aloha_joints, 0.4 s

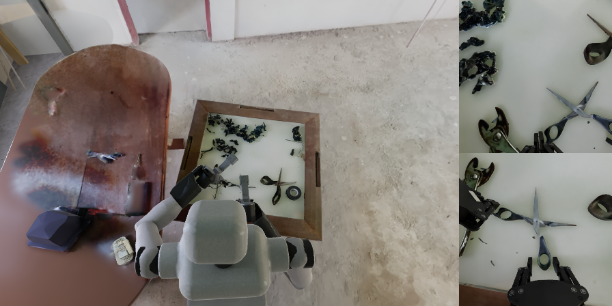R joints -12 16 -31 -120 65 53 -72, 324 -109 15, 46 -1 -89, -2 -100 1, 37. L joints -33 19 55 -89 -35 68 -3, 438 -14 11, 27 -33 -91, -78 -63 0, 0. Camera -99 -10 1314, 48 -2 -88, -5 -100 0
[-0.572, 0.331, 0.961, -1.547, -0.606, 1.186, -0.059, 0.00, -0.207, 0.273, -0.539, -2.102, 1.137, 0.926, -1.257, 0.53]

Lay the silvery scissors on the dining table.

[-0.897, 0.318, 1.269, -1.457, -1.338, 1.189, 0.420, 0.20, -0.210, 0.277, -0.476, -2.175, 1.229, 1.036, -1.302, 0.55]
